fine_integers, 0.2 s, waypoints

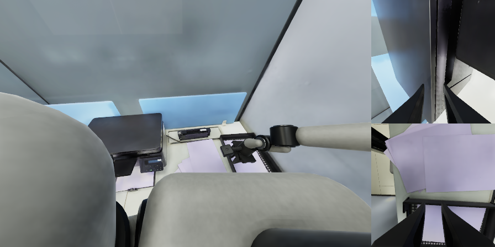R 286 -169 202, -4 24 -97, 99 15 0, 26. L 276 444 259, 72 11 -69, -68 -9 -73, 31. Base. Camera 62 62 692, 69 0 -72, 0 -100 0
28627,-16877,20216,-19154,-22364,-2409,2559,27574,44371,25944,-18387,15987,-6836,3069,0,0,0

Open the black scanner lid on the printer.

28640,-16871,20231,-19140,-22292,-2332,2530,27774,44371,25944,-18466,15977,-6723,3060,0,0,3
